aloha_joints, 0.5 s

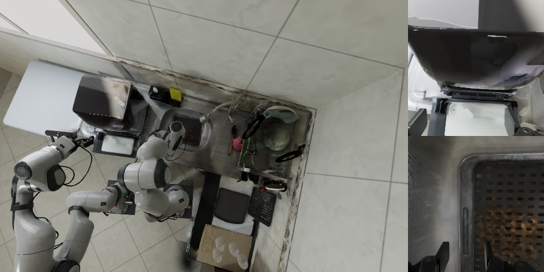R joints 28 22 -24 -145 26 158 -103, 425 -218 124, -8 2 -100, 99 -13 -8, 45. L joints 3 -64 6 -159 3 125 8, 355 258 552, 51 0 -86, -4 -100 -2, 89. Camera 252 -401 1514, 15 1 -99, 6 -100 0
[0.045, -1.115, 0.112, -2.770, 0.061, 2.173, 0.132, 1.00, 0.485, 0.379, -0.426, -2.526, 0.452, 2.752, -1.802, 0.50]

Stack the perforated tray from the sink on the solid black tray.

[0.045, -1.115, 0.112, -2.770, 0.061, 2.173, 0.132, 1.00, 0.308, 0.591, -0.209, -2.469, 0.611, 2.926, -1.920, 0.49]
